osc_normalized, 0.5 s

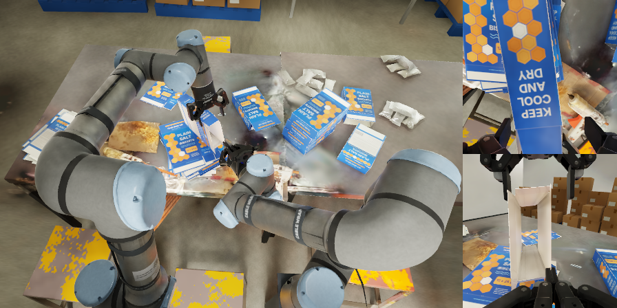R 499 -23 189, 84 50 -22, 52 -85 7, 2. L 548 29 270, -13 -18 -97, 52 -85 9, 88. Camera -113 -49 1037, 56 0 -83, 3 -100 2

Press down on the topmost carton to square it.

[0.000, 0.000, 0.000, 0.000, 0.000, 0.000, 0.99, 0.019, -0.037, -0.011, 0.000, 0.000, 0.000, -0.99]
